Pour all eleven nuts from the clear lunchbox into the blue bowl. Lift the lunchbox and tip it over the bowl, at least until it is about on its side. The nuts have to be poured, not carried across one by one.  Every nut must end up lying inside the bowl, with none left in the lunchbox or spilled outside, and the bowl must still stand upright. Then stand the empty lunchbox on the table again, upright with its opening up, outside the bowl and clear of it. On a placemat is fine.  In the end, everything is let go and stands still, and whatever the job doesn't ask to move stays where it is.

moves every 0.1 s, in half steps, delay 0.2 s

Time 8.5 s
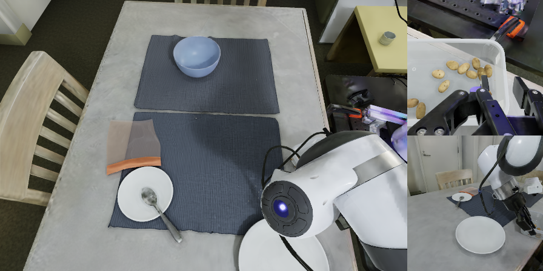C563 R581644281563575522534500406035e600495298

hold
R500502500501500499465
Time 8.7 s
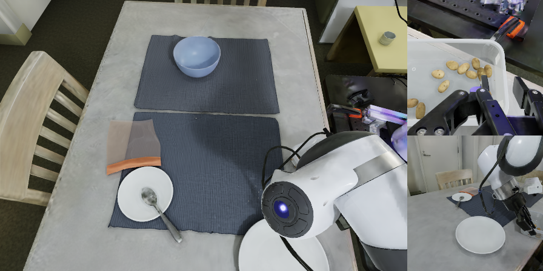C563 R582644281563575522534500406035e600495298

R500502500501500499465
R500502497501500499467
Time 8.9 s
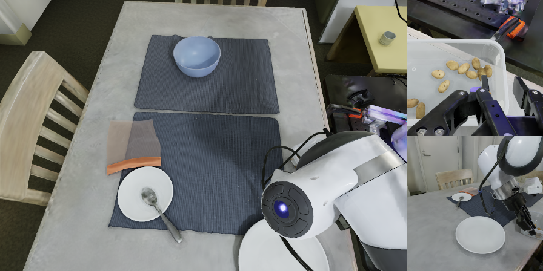C563 R582644281563575522534500406034e600495298

R500502497501500499477
R499500499501500499486
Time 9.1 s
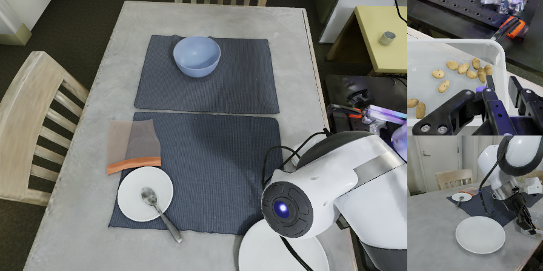C563 R582644281563575523534500406019e600495298

R500502500501500499495
hold
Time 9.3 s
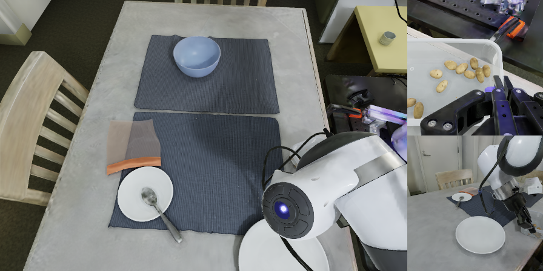C563 R582644280563575523534500406005e600495298

hold
hold
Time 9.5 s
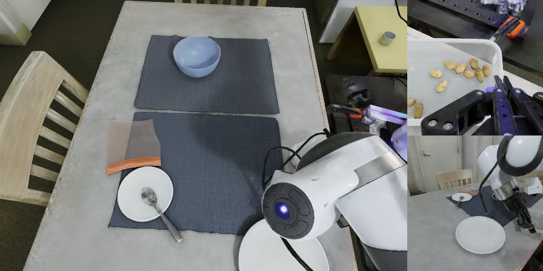C563 R582644281563574523534500406005e600495297

hold
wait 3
R499478499
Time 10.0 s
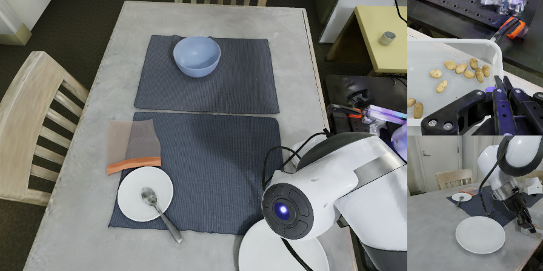C563 R582644281563574523534500406005e600495297

R499454499
R490416501494506506496
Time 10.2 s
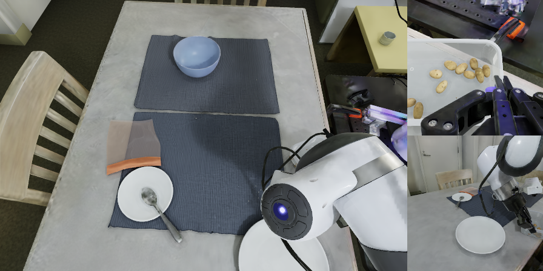C563 R582644281563574523534500406005e600495297

R482384501489512514496
R467368507480522523496
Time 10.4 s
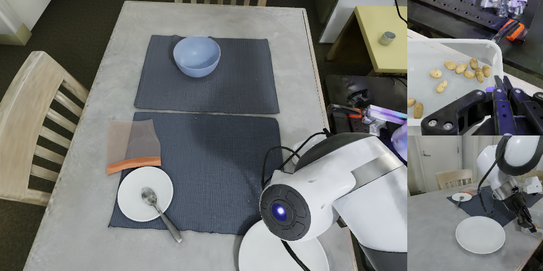C563 R581642281564573524534501406005e601494298

R463366514473530530496
R457374531466534534496
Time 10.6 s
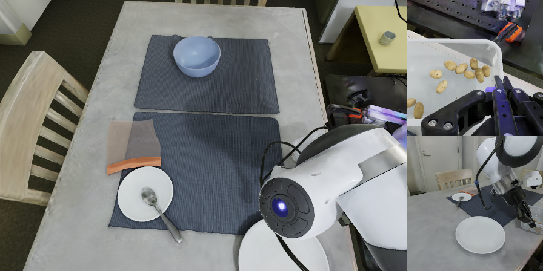C563 R579636281562575522532501405005e605492299

R452386545465534535496
R450408552467530532496
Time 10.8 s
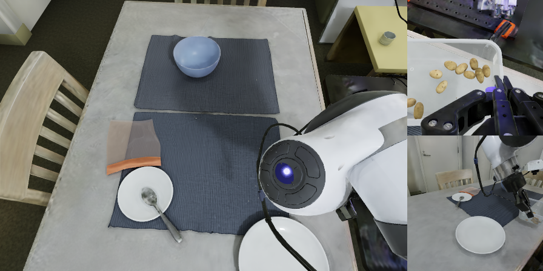C563 R574627281558580514525499403005e613487303

R449426551470526530496
R447442546472522528496
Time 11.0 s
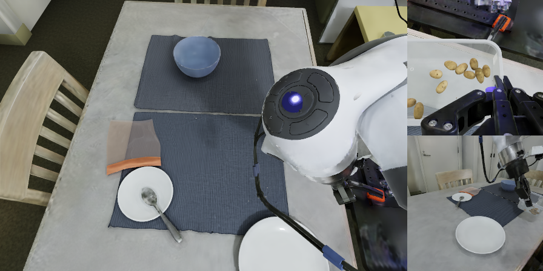C563 R567617287551586501514493401005e623483307

R465464527477514523496
R459472530479512521496
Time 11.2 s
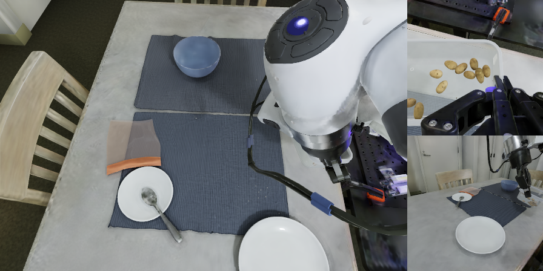C563 R563612291546588494509489401005e628481309

R450474532480512523496
R438470542480514523496
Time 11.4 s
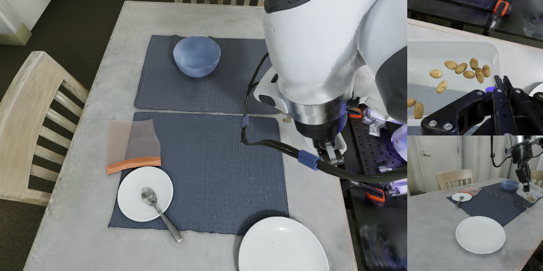C563 R561611294544589490506486401005e629481310

R448472532482510518496
R440470537482510518496
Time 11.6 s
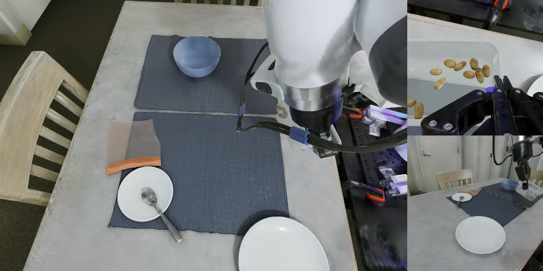C563 R558609297540591487503484401005e630481311

R436472538482510521496
R426470545482512521496
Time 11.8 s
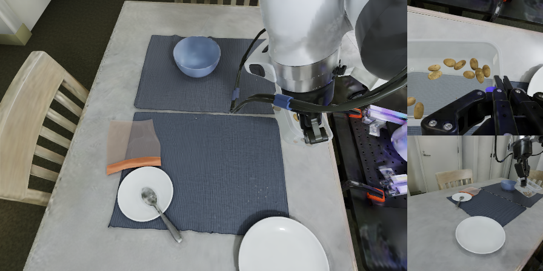C563 R554608301537591483501481402005e630481312

R439478535484510518496
R435482539483510517496
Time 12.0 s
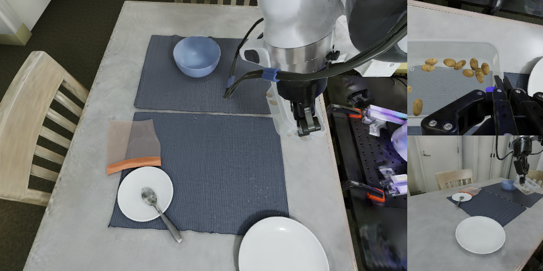C563 R549605305532592479498478402005e630481313

R429484542483508517496
R418484551483510520496
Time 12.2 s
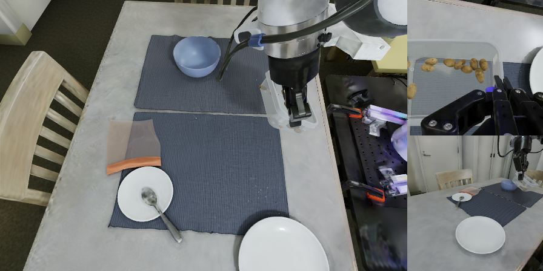C563 R546604308529593476495476403005e630481314

R431488541486508517496
R428488544486508517496
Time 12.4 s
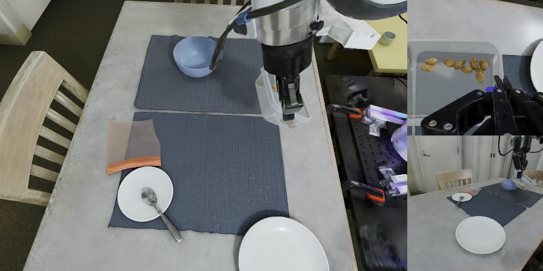C563 R543603311527593473494474404005e629481315

R425488546486508517496
R416484552484508518496
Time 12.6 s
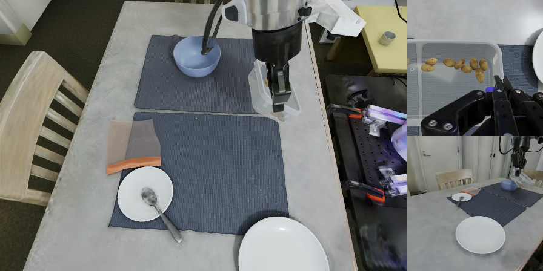C563 R538602315524593471492472404005e626482316

R431486544487506516496
R429488545487506516496
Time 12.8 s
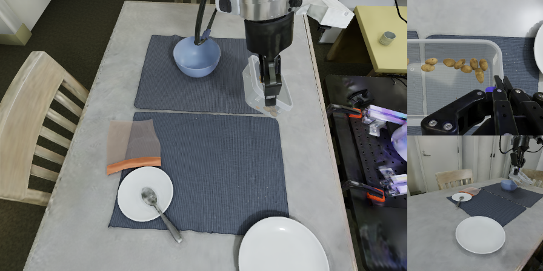C563 R534601319521593469490470405005e624482317

R426486548486506517496
R419484555484508518496
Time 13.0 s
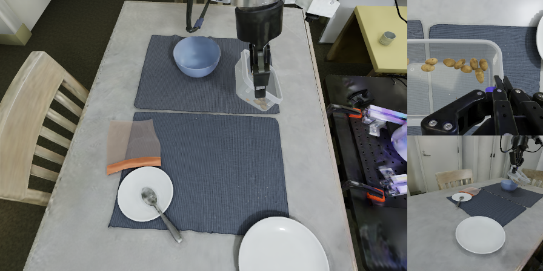C563 R530601323517593467488468406005e621483318

R435484545486506514496
R433486549486506514496
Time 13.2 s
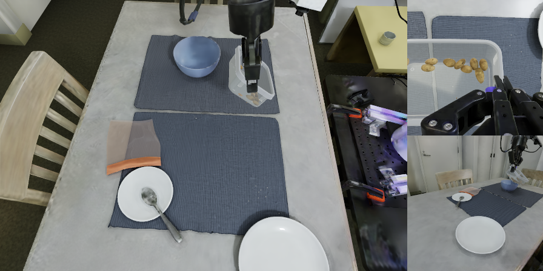C563 R524600327513592464487466407005e618485319

R429484548486506514496
R419482555483506517496
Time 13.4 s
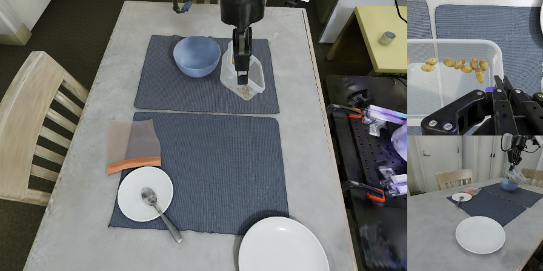C563 R521600331511592463485464408005e616485320

R435484545486504514496
R433486549487504516496
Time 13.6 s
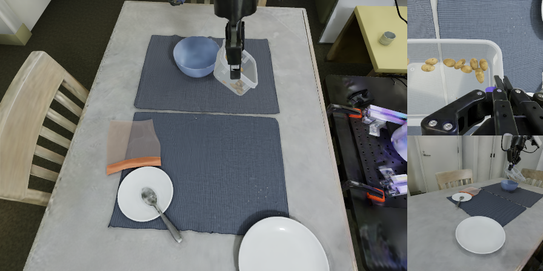C563 R516599335507591460484462409005e612487322

R428486552486506517496
R419482558484508518496
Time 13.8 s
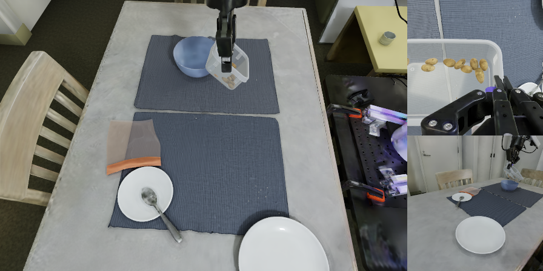C563 R512599339505591459483460410005e610489323

R435484548487504516496
R432484553487504516496
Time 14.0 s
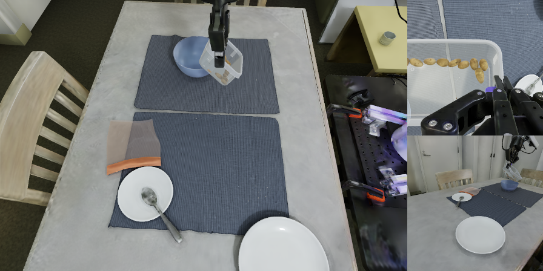C563 R507598343501590457481458411005e607491325

R428484555486506517496
R418482562484508518496
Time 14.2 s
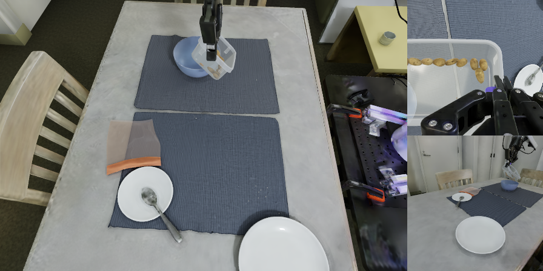C563 R505598346499590456480456412005e605492326

R432484551486506517496
R430486555487506518496
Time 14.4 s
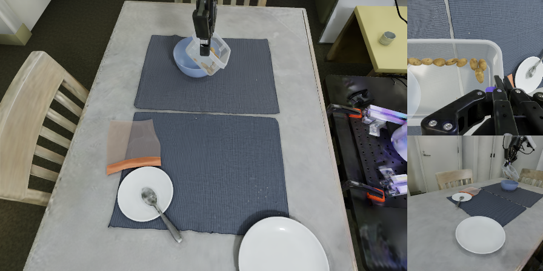C563 R501598350496589454479454414005e602494328

R426486559486508520496
R419484563486510523496
